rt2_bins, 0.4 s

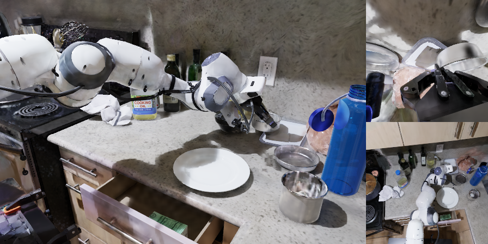R 890 -320 217, 55 -44 -71, 67 74 6, 5. Camera 14 -646 624, 69 59 -42, 65 -76 0

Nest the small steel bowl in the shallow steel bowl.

0 98 102 134 128 129 108 255
